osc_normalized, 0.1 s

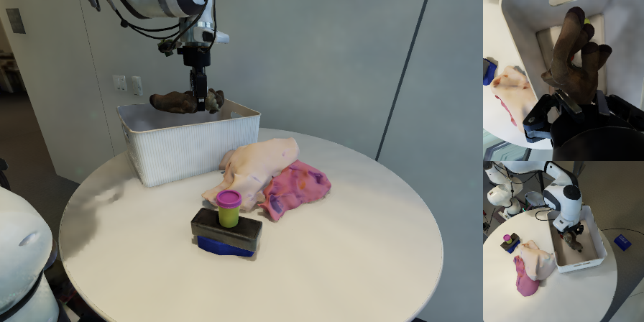R 559 29 178, 0 0 -100, 76 64 0, 64. Camera -61 -360 353, 83 33 -44, 38 -92 3

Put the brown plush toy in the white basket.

[0.035, 0.045, -0.162, 0.000, 0.000, 0.000, 0.43]
